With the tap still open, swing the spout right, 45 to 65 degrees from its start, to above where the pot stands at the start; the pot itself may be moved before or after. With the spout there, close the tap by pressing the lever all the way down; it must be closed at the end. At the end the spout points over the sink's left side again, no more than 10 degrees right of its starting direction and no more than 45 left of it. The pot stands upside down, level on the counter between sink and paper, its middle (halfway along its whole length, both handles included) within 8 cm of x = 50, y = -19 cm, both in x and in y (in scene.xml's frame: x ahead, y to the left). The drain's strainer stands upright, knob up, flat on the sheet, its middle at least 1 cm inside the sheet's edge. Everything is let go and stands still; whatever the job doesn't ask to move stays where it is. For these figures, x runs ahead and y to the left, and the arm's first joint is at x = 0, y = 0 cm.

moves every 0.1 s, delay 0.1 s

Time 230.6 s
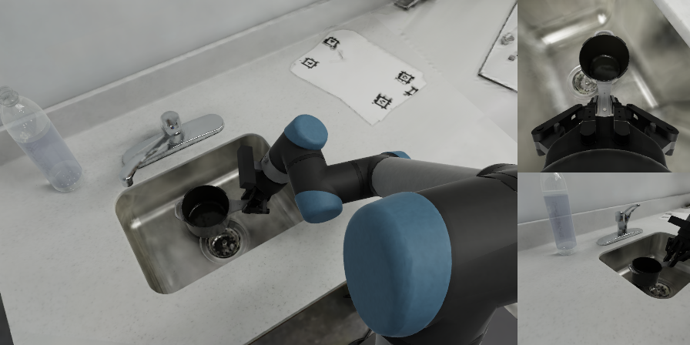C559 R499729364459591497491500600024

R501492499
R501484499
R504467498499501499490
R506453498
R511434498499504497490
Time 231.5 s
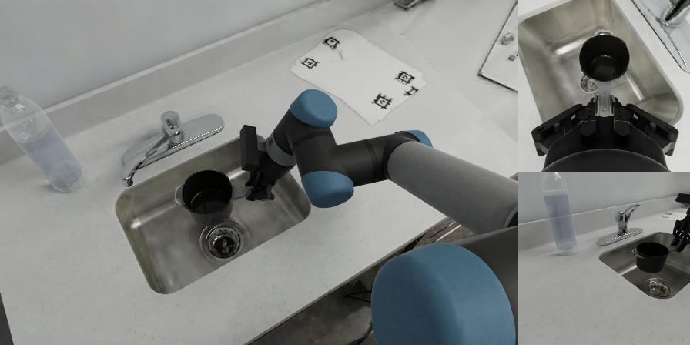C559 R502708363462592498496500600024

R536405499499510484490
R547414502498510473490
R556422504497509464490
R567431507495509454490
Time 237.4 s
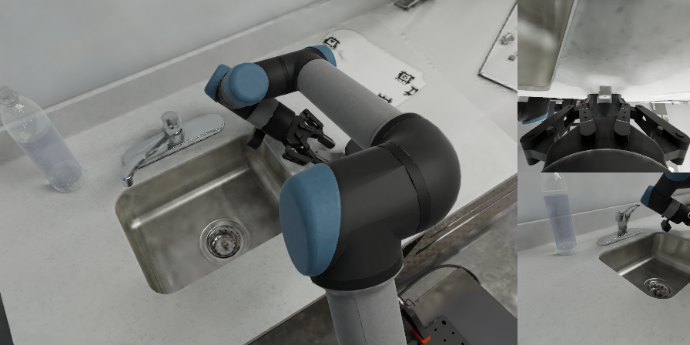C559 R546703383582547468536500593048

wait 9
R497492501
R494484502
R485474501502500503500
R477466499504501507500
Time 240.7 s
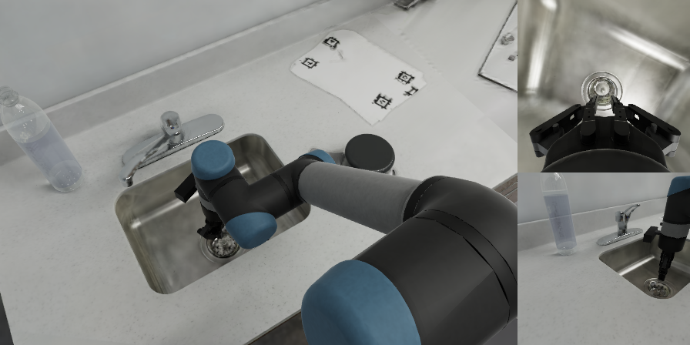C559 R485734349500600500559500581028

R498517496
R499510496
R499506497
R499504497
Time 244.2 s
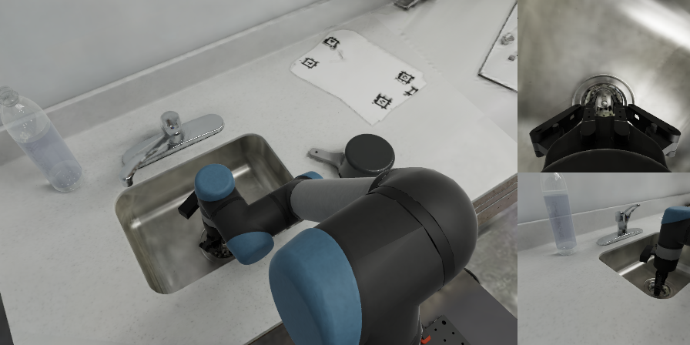C559 R484750349499600500559500581028

R502505498
R501503498
R501502499
hold
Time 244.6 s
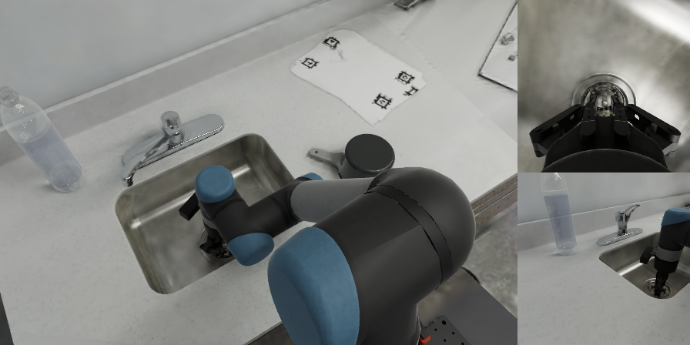C559 R485751348500600500559500581028

hold
hold
hold
R499499501500500500472
R499499501500500500472
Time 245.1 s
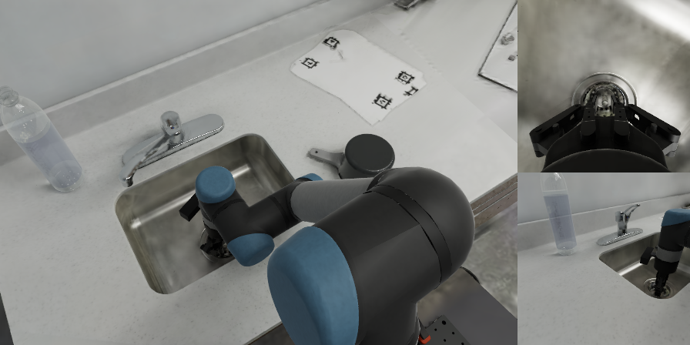C559 R485751348500600500559500581028

R499499501500500500472
R500499501500500500473
R500499500500500500487
R500499500500500500488
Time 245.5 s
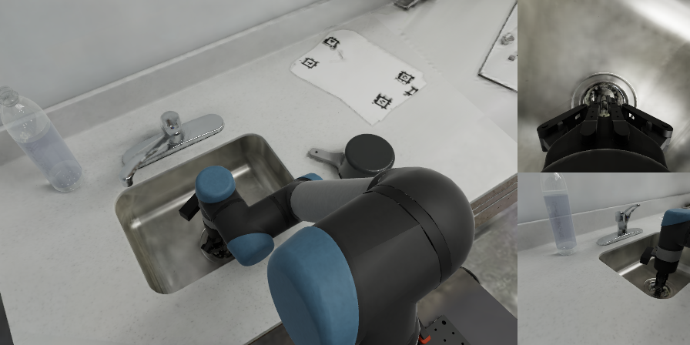C559 R485751348500600500559500581011

R500499500500500500488
R500499500500500500488
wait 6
R500491500
R500482500
R500466501
R500452501
R501433502
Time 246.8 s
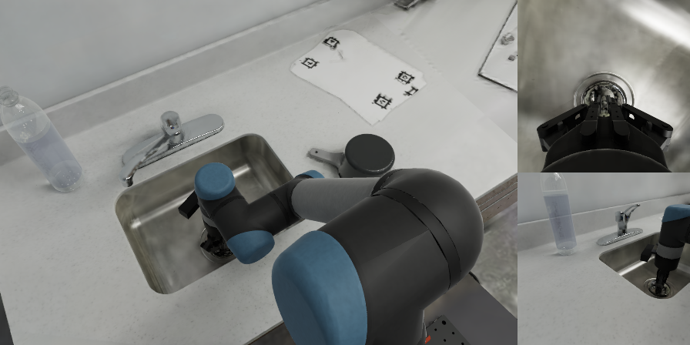C559 R485746348500600500559500581011

R502418503
R502405504
R503397505
R507398510
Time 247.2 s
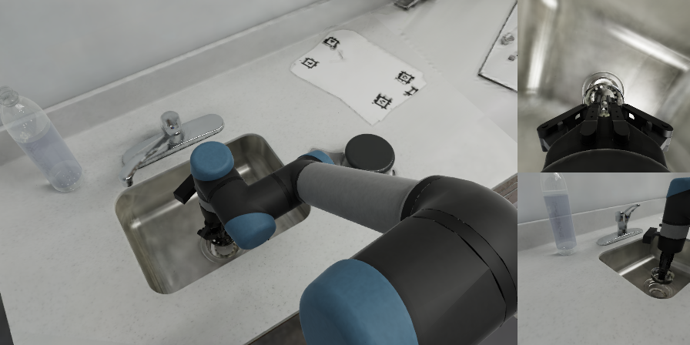C559 R485726349500600500559500581011

R511401514500501500490
R520413523500503500490
R527424532500505500490
R538440544500508500490
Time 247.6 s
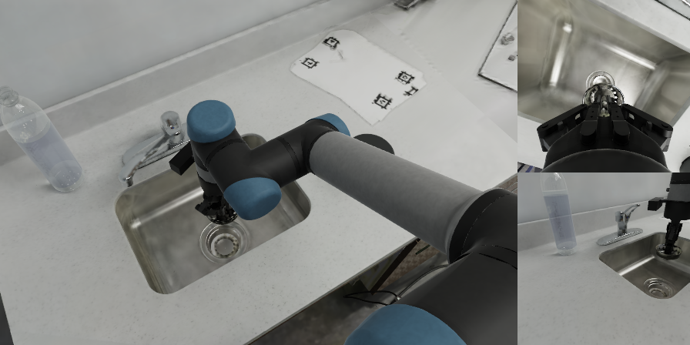C559 R488706352500600500560500580011

R546454554500510500490
R556469565500512500490
R563481574500513500490
R568489580500514500490
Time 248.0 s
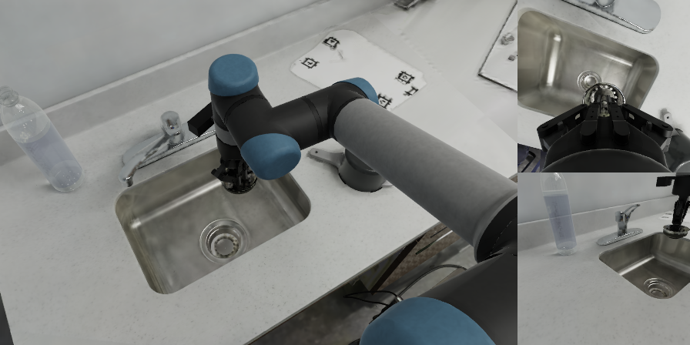C559 R498693364500600500566500575011

R571495583500514500490
R572498585500515500490
R573499585500515500490
R574500586500515500490
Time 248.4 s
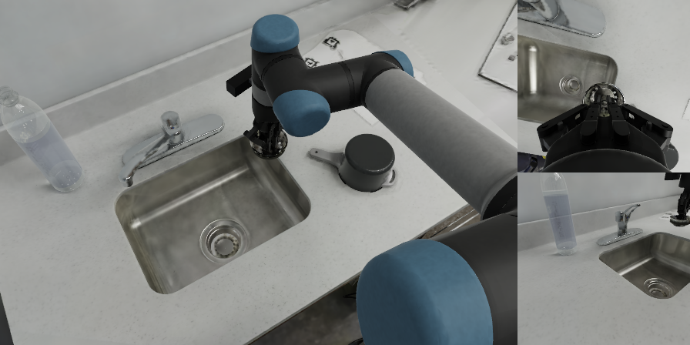C559 R516690386500600500575500566011

R574500586500515500490
R574501586499515500490
R574501586499515500490
R574501586499515500490
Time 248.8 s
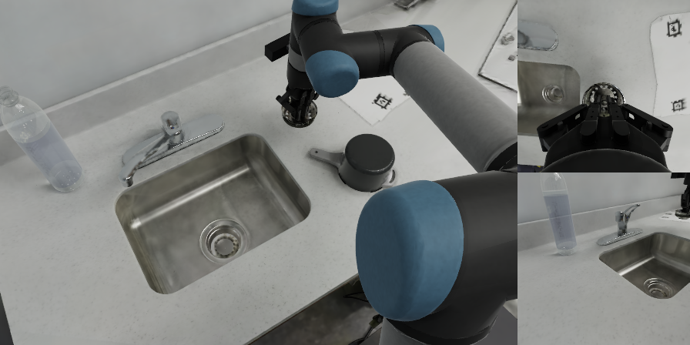C559 R532690404500600500582500557011

R574501585499515500490
R574502585499515500490
R574502585500515500490
R569503580500515500490
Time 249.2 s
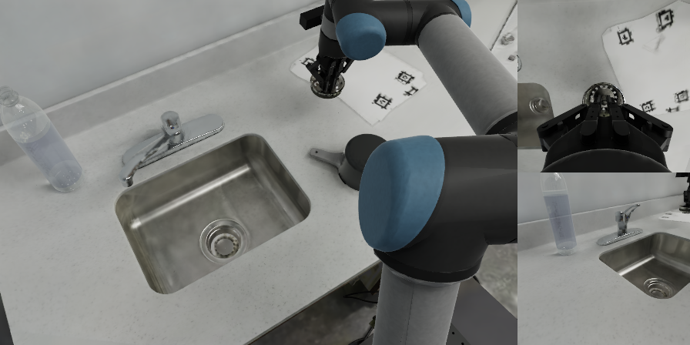C559 R549689425500600500588500547011

R565503575500514500490
R553510561499511500490
R543517548499509500490
R529530532499506500490
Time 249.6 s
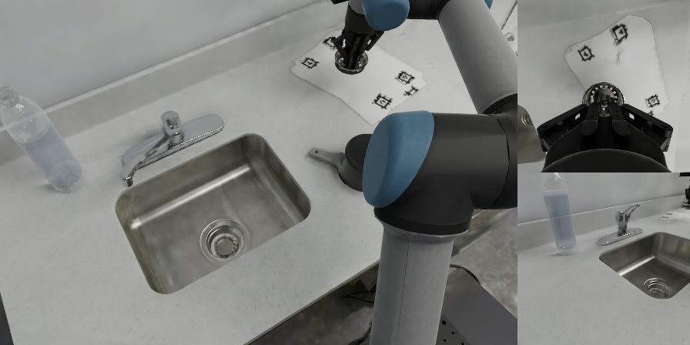C559 R565689442500600501593500536011

R518541520499504500490
R510543511
R505541506
R502536503
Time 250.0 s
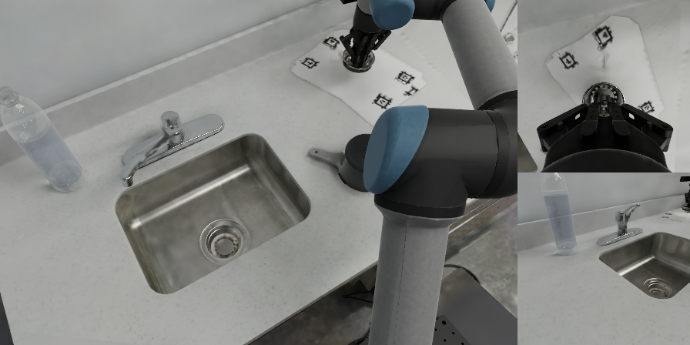C559 R571697449500600500595500533011

R501531501
R501523500
R501517500
R500513500
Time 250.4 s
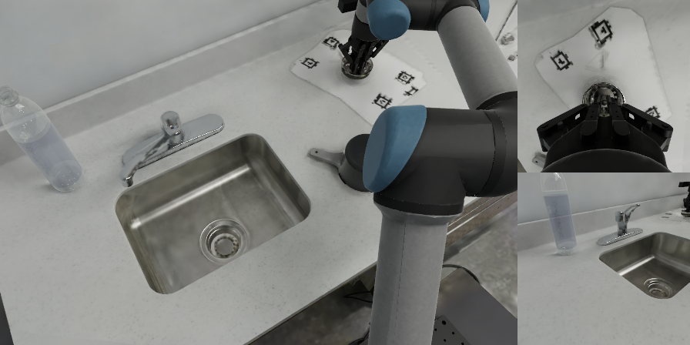C559 R571702449500600500595500532011

R500510500
R500508500
R500508500
R500507499
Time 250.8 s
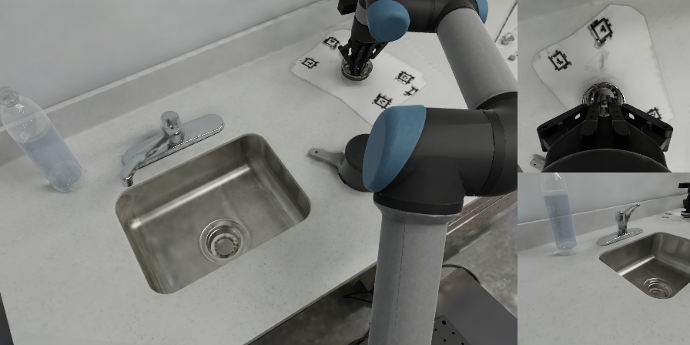C559 R571703449500600500595500532011

R500505499
R500503499
R500502499
R500502499
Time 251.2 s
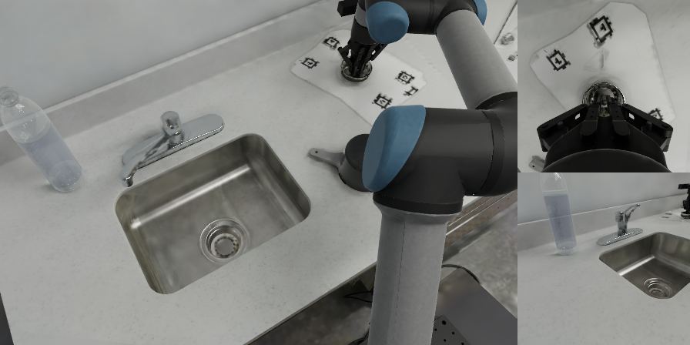C559 R571704449500600500595500532011

hold
R500502499500500500516
R500502499500500500516
R500502499500500500516
R500501499500500500516
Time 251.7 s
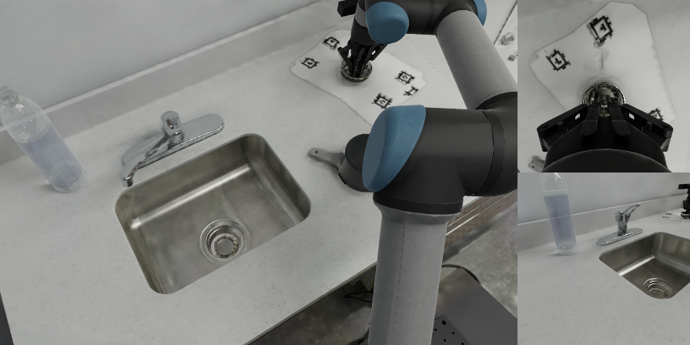C559 R571704449500600500595500532016

R500501500500500500508
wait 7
R500489500
R500480500
R498464495500500500540
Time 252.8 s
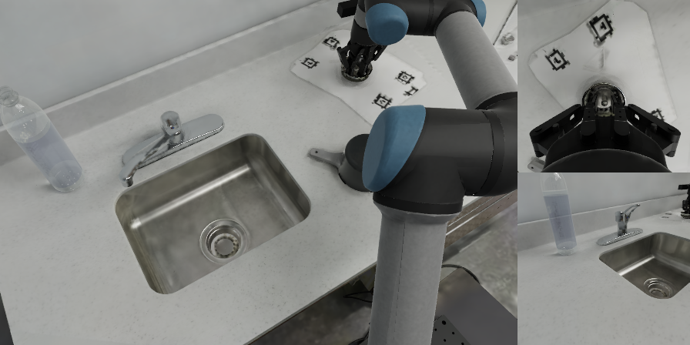C559 R571704449500600500595500532028

R497450490500500500540
R492440477500500500540
R488434466500500500540
R487440464500500500540
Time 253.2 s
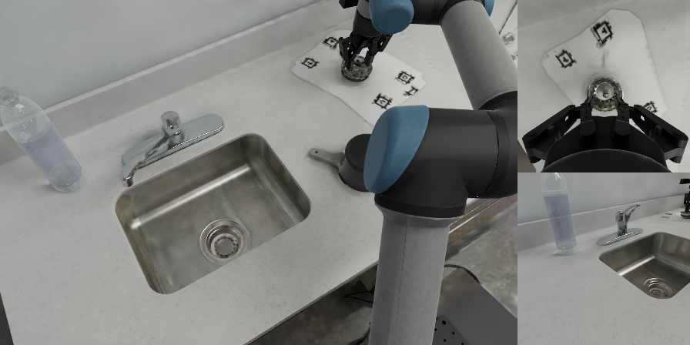C559 R570693446500600500595500532057

R487449465500500500528
R490464474500499500517
R493477482500499500515
R495486489
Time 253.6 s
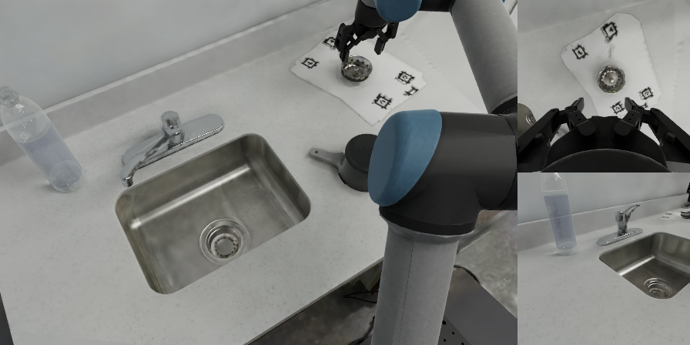C559 R568683439500600499595500532085

R496492494
R497495496
R498496497
R498497498
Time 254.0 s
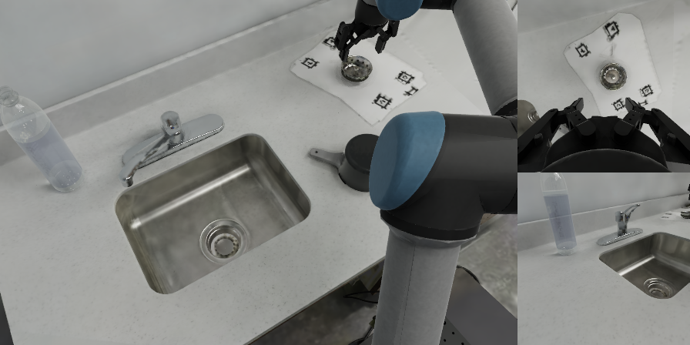C559 R567681438500600499595500532085

R499498499
R499499499
hold
hold
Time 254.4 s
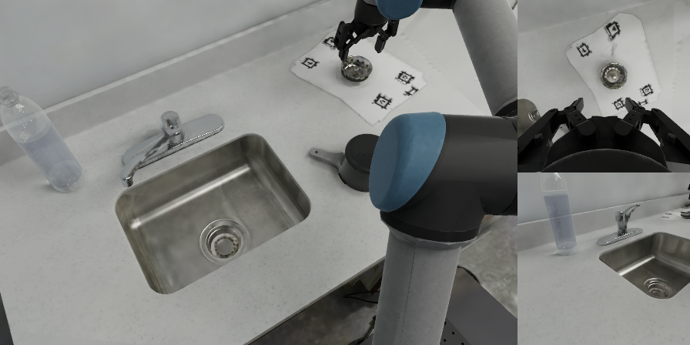C559 R567681437500600499594500533085

hold
hold
hold
hold
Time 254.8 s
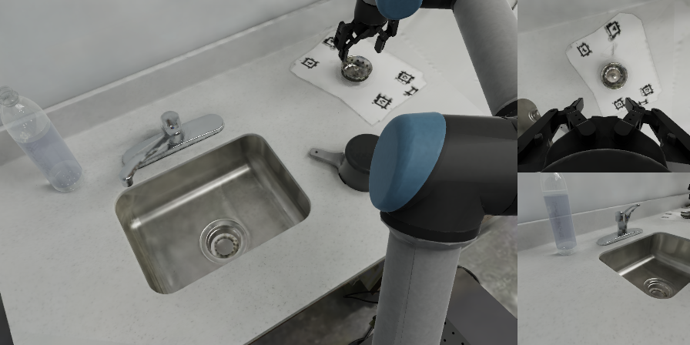C559 R567681437500600499594500533085

hold
hold
hold
hold
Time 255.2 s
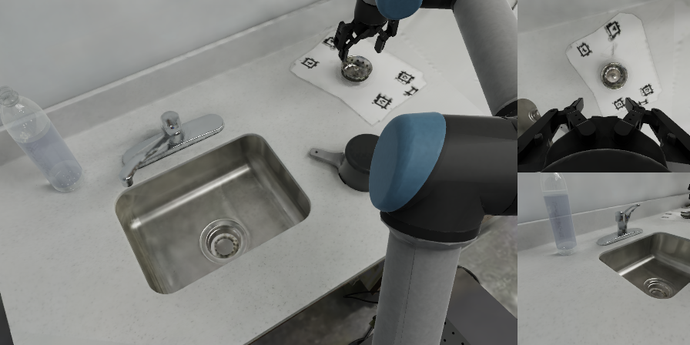C559 R567681437500600499594500533085

hold
hold
hold
hold
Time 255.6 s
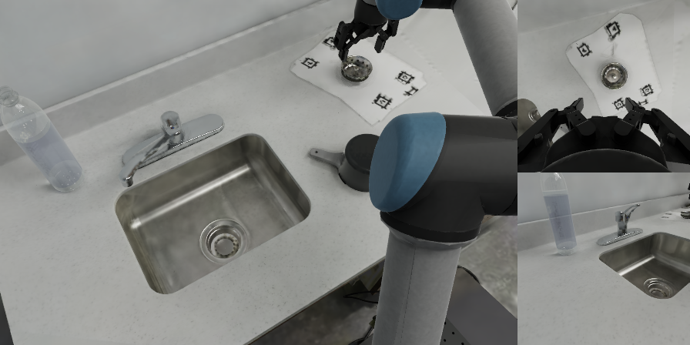C559 R567681437500600500594500533085

done
